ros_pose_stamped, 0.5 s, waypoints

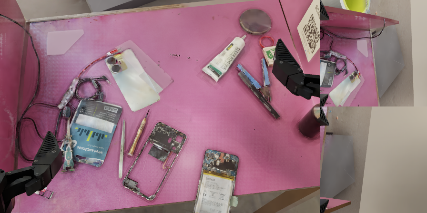R 483 -241 287, 96 13 -25, 14 -99 2, 108. L 377 232 259, 80 -13 -58, -17 -99 -1, 108. Camera 154 41 773, 42 -5 -91, -13 -99 0
right_pose: {position: {x: 0.4835, y: -0.2412, z: 0.2875}, orientation: {x: -0.787, y: -0.065, z: -0.612, w: 0.035}}
right_gripper: {position: 0.1078}
left_pose: {position: {x: 0.3767, y: 0.2318, z: 0.2591}, orientation: {x: 0.886, y: -0.077, z: 0.456, w: 0.033}}
left_gripper: {position: 0.1078}

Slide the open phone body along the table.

right_pose: {position: {x: 0.4695, y: -0.2178, z: 0.2535}, orientation: {x: -0.847, y: -0.067, z: -0.526, w: 0.031}}
